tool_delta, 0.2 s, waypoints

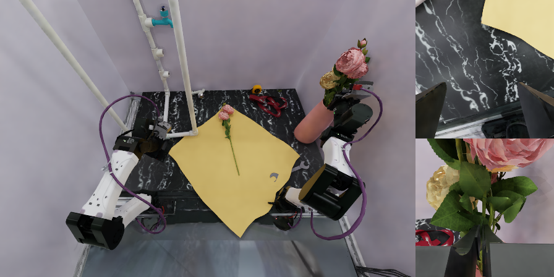R 531 504 514, 25 -19 95, 95 -13 -27, 2. L -254 692 339, 7 87 48, 89 16 -43, 86. Camera 852, -2 86 51, 100 2 0

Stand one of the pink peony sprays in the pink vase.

R483501500497506493498 L500500500
